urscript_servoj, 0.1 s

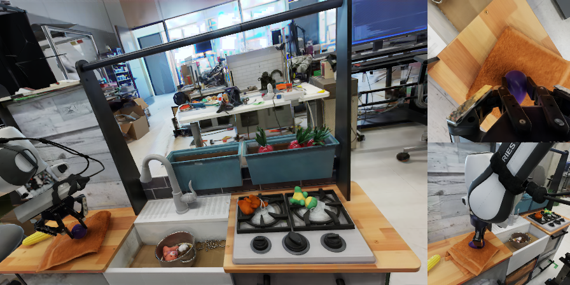R joints 26 62 -3 -89 -8 154 -22, 626 259 55, 9 -7 -99, -80 59 -11, 36. Camera 236 -333 443, 90 25 -37, 18 -96 -21
servoj([0.4511, 1.0860, -0.0528, -1.5481, -0.1446, 2.6864, -0.3793])
rq_move(152)

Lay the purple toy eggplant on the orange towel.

servoj([0.4697, 1.0828, -0.0700, -1.5616, -0.1479, 2.7033, -0.3541])
rq_move(255)
